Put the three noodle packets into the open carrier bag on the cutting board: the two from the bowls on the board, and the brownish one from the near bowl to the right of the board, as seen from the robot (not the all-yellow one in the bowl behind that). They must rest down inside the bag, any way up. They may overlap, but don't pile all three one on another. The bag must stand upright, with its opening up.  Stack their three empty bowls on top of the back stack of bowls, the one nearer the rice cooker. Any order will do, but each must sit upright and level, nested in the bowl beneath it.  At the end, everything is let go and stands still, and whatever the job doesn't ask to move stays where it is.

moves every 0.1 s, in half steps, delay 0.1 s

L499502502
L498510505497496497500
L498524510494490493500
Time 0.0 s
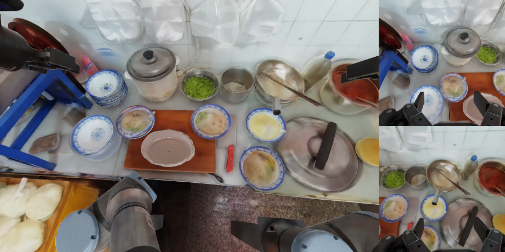C563 R596581319503588548600500494087 L418581334506587548600498492087

L495542517490484489500
L494560524488476484500
L495578531482468481500
L497596536479462478500
L500612539476456476500
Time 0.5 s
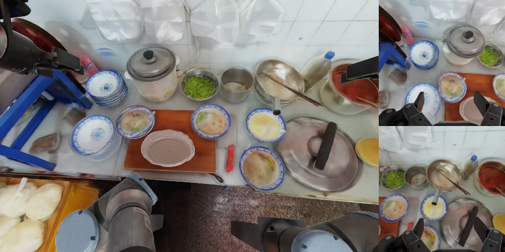C563 R596581319503588548600500494087 L417589337507590543599490504087

L504626541474450475500
L510640542469446476500
L515650540468442477500
L522660534466438478500
L529666528464436482500
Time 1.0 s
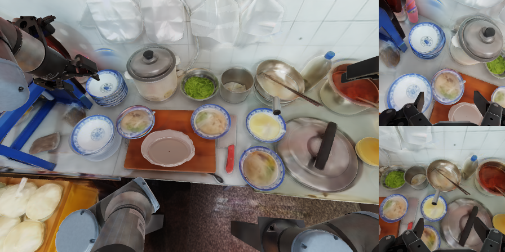C563 R596581319503588548600500494087 L418609343509594532593481532087

L536670522465434485500
L542672514465434489500
L545670507466434492500
L548666499469436495500
L550660491470438498500
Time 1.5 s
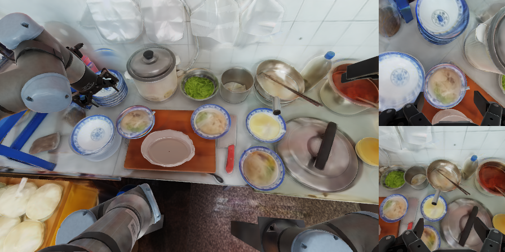C563 R596581319503588548600500494087 L424634346507598517574483565087

L548650484473440501500
L546638479474444504500
L544624475478450506500
L539610476480456506500
L533592475484464506500
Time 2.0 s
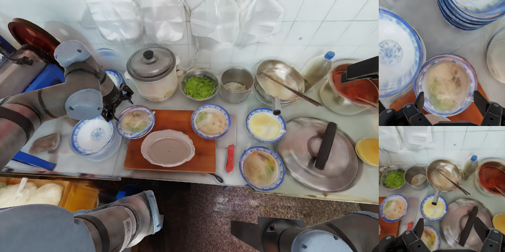C563 R596581319503588548600500494087 L430655344503600505552494585087

L527574479489470506500
L521554483491478505500
L514534489495486502500
L508520492497492501500
L504512495
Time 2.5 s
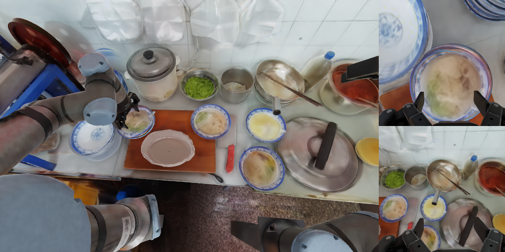C563 R596581319503588548600500494087 L434664341500600500541500591087

L501506498
L501504498
hold
hold
hold
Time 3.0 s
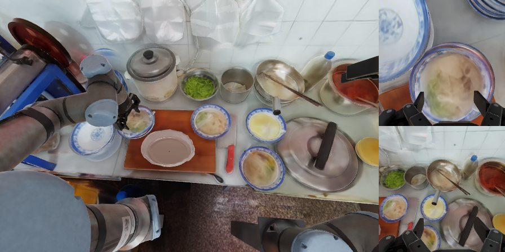C563 R596581319503588548600500494087 L434665341500600500540500592087

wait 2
L499512502
L499524502
L498534504
L500542504
L500546504
L500548504
L500542504
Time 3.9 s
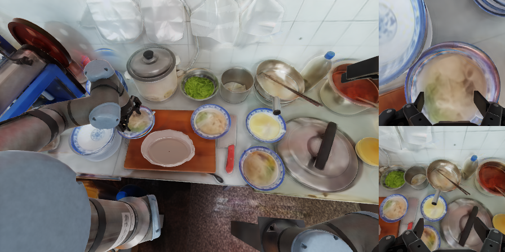C563 R596581319503588548600500494087 L434670342500600500540500592087

L499532502500500500460
L499524502500500500460
L499516502500500500460
L500510500
L500506500500500500460
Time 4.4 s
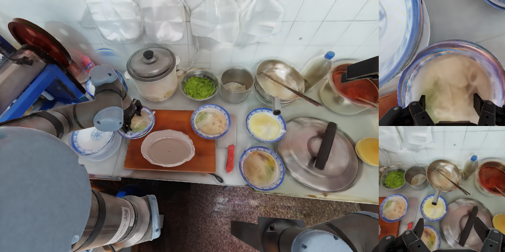C563 R596581319503588548600500494087 L434675342500600500540500592063

L500504500500500500460
L500490500500500500460
L500478500500500500460
L500466500500500500460
L499454502
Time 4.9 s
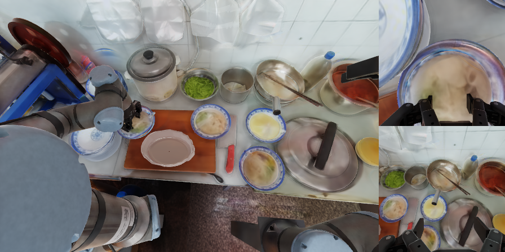C563 R596581319503588548600500494087 L434674342500600500540500592055

L499450502
L499456502
L499456502
L499454502
L498452504
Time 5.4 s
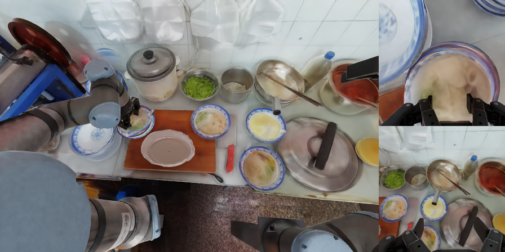C563 R596581319503588548600500494087 L434668341500600500540500592055

L498448504
L498448504
L499456502
L499468502
L499478502
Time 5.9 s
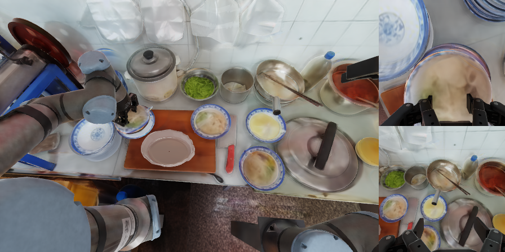C563 R596581319503588548600500494087 L434661342500600500540500592055

L499486502
L499492502
L499494502
L499496502
L499496502
L499498502
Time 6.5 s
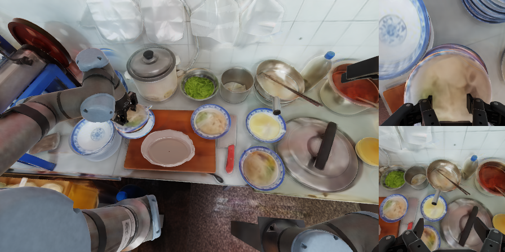C563 R596581319503588548600500494087 L434660342500600500540500592055

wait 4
L508500492
L518500484
L526500476
L532502468498502499490
L536502463
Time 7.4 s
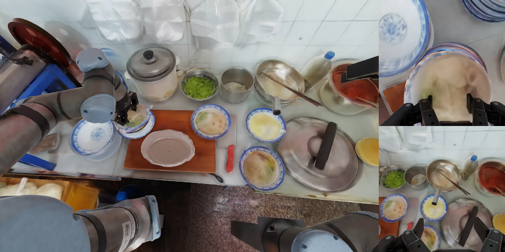C563 R596581319503588548600500494087 L436659340500600501540499592055

L537502461
L537502461498504499490
L532502466
L532502466
L534502467
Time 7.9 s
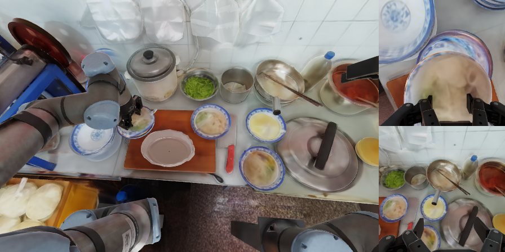C563 R596581319503588548600500494087 L441659335500600500542500591055

L535502465
L536502463
L537504461500502500490
L537504461
L539504460
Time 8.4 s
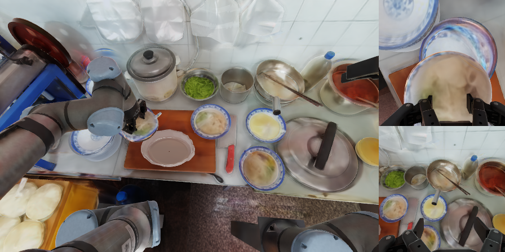C563 R596581319503588548600500494087 L445659331500600500542500591055

L532502466
L532502466500502500490
L532502466
L533502464
L536502463498504499490
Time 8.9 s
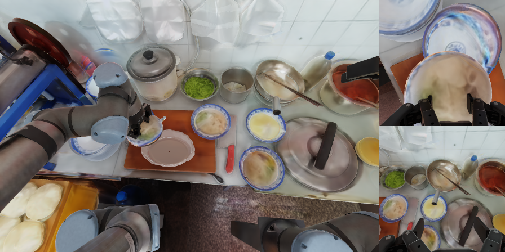C563 R596581319503588548600500494087 L450659326500600501543499590055

L537502461
L537502461
L537504460
L532504466
L532508466500502500490
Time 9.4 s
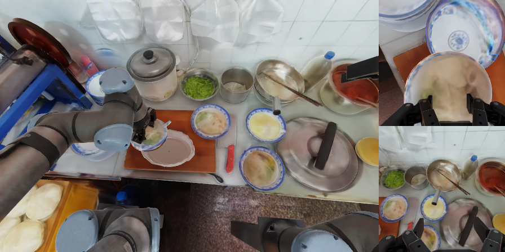C563 R596581319503588548600500494087 L456659321500600500544500590055

L532514468
L532518466
L532522466500502500490
L532524466
L532524466499504502490
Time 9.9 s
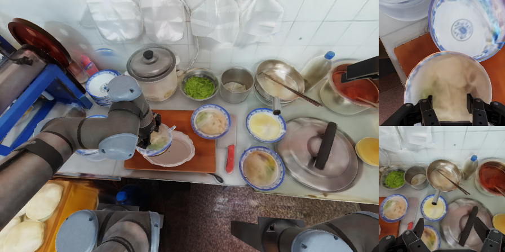C563 R596581319503588548600500494087 L460661316500600500545500589055

L530524467
L522530475
L517538481
L510544487
L506548492500502500490
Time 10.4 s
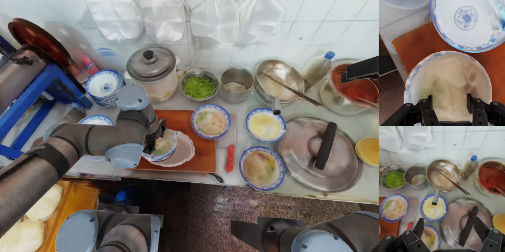C563 R596581319503588548600500494087 L464665312500600500547500589055

L503550493
L502552495
L502552495498504499490
L502546496
L502538496
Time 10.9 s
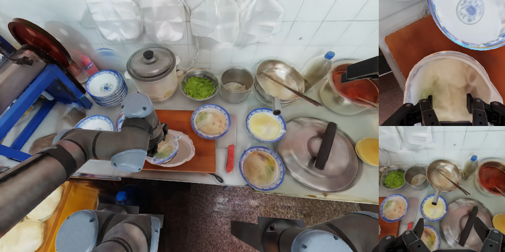C563 R596581319503588548600500494087 L464672312500600500547500588055

L502530496
L502520496500500500518
L502512496500500500518
L502508496500500500518
L502506496500500500518
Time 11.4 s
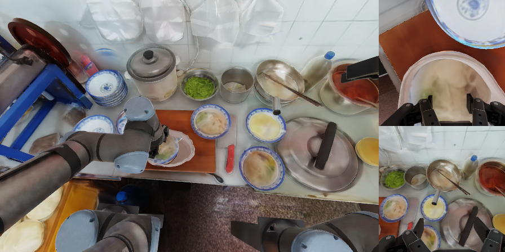C563 R596581319503588548600500494087 L464675312500600500548500588055

L502492496500500500517
L500480496
L499466497
L500456500
L499452502
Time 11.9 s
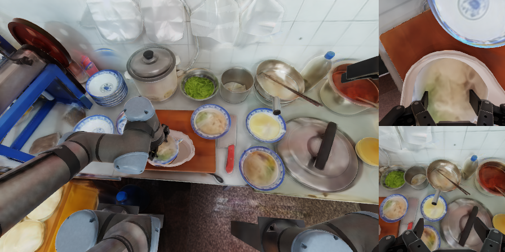C563 R596581319503588548600500494087 L464673311500600500548500588072

L499452502
L500450500500500500460
L500450500500500500460
L500448500500500500460
L500448500
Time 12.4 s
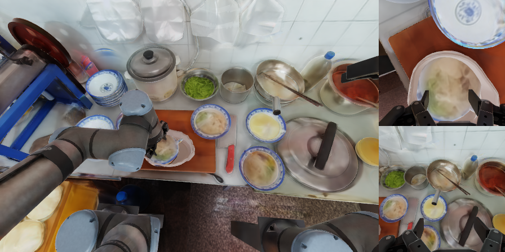C563 R596581319503588548600500494087 L464666311500600500548500588062

L500448500500500500464
L500450500500500500478
L500462500500500500492
L499474502500500500494
L499484502
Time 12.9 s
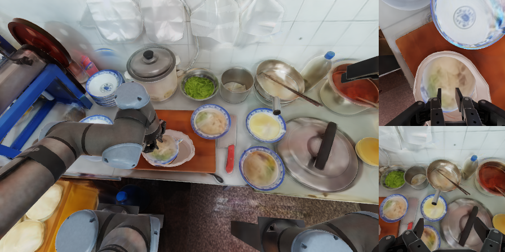C563 R596581319503588548600500494087 L464660311500600500548500588026

L499490502
L500494500
L500496500
hold
hold
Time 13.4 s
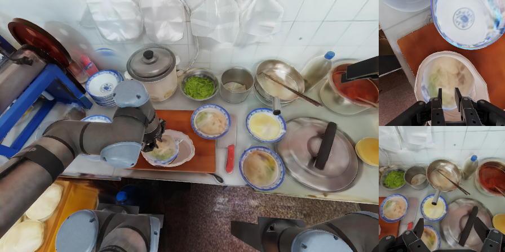C563 R596581319503588548600500494087 L464659311500600500548500588026

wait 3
L499500502
L499500502500496500500
L498500505497492501500
L497498507497486503500
L495498511496478505500
L494498515495472507500
L493496516495466507500
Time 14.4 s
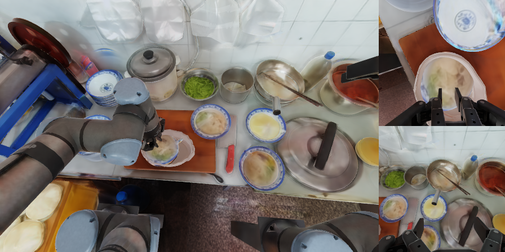C563 R596581319503588548600500494087 L464658313499600499542502591026

L491496520496460509500
L492496523495454511500
L491496526495450511500
L490496528494444513500
L488496532495440515500
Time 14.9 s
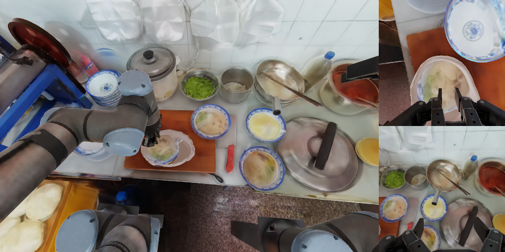C563 R596581319503588548600500494087 L463657316494600496520505598026

L489496535496436518500
L488496536496432518500
L488496538497430521500
L489496541499426522500
L488498543500424524500
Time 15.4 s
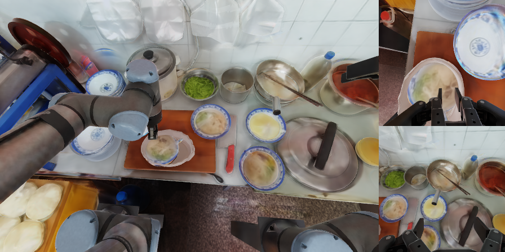C563 R596581319503588548600500494087 L461657322488599491485508599026

L489498545502422525500
L488500547503420528500
L490502548505420528500
L489504550506420531500
L491504551508420532500
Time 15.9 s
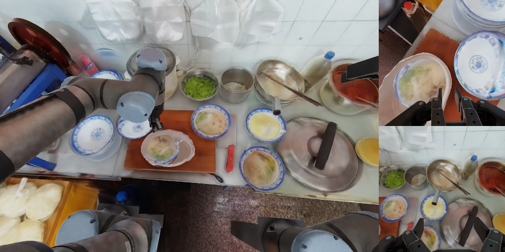C563 R596581319503588548600500494087 L459656329479597485446501584026

L491506551510420533500
L491506551513420534500
L493508551515422535500
L493508551517424536500
L495510552517426536500
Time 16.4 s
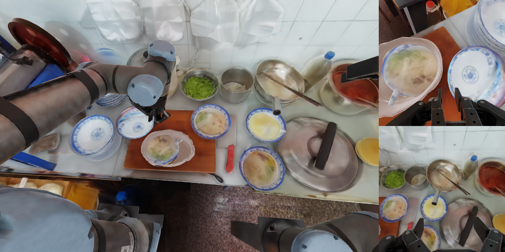C563 R596581319503588548600500494087 L457657336470593480417485554026

L495512550520428535500
L495512550520430535500
L496514549520432535500
L497514547522434534500
L498514545522438534500
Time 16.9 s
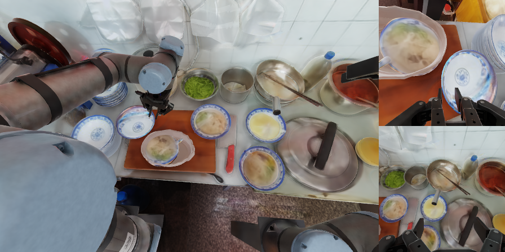C563 R596581319503588548600500494087 L457659344461589476408465518026

L499514543523442532500
L499514541521446531500
L500516539520450529500
L500516535520454529500
L501514533519458526500
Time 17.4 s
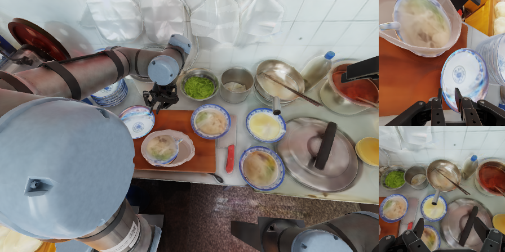C563 R596581319503588548600500494087 L456661350454585474414450487026

L501514529518462523500
L501512527517466521500
L501512522514472517500
L501510518512476516500
L501508513510482513500
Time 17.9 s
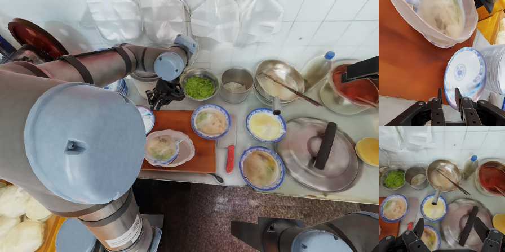C563 R596581319503588548600500494087 L456662354450582473424444469026

L500506509507488510500
L502504505504492506500
L501502503
hold
hold
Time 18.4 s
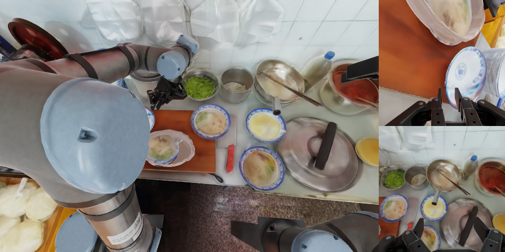C563 R596581319503588548600500494087 L456663356448581472429441462026

hold
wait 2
R497502501500498500500
R492506509499492497500
R481514518496484494500
R468526532494474489500
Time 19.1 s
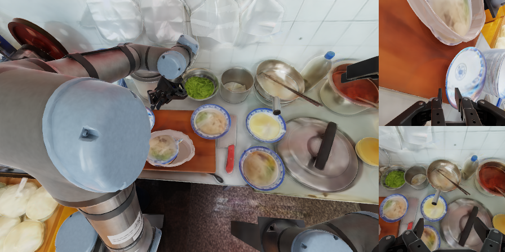C563 R596582319502588548600500496087 L456663356448581472429441462026

R454538545491462485500
R440552557488450482500
R425564565486440477500
R414576571483430473500
R401588577482420470500
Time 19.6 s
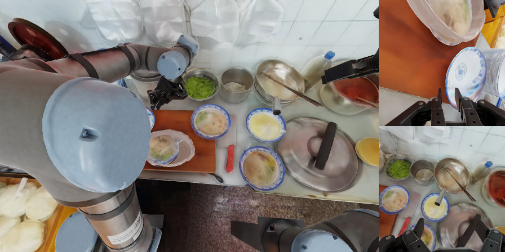C563 R588588327500590543598491519087 L456663356448581472429441462026

R389600578481412470500
R378610578481404470500
R369620574479398469500
R361630568479394469500
R356638559479390469500
